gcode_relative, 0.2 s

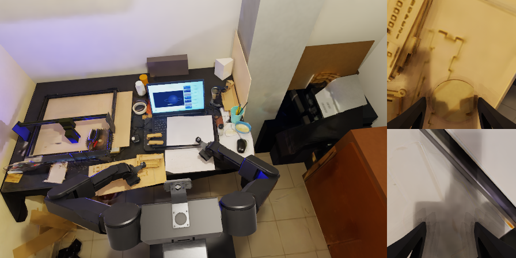R 461 -140 27, 28 27 -92, 70 -72 1, 52. L 344 281 23, 8 -15 -98, -89 -46 0, 57. Camera -161 -49 1335, 52 -3 -85, -9 -100 -3

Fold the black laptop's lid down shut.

T1 G91 G1 X0.4 Y0.0 Z-4.4 A0.1 B0.1 C-0.1 S52.4
T2 G91 G1 X2.0 Y-1.0 Z14.3 A0.0 B0.0 C0.0 S57.5
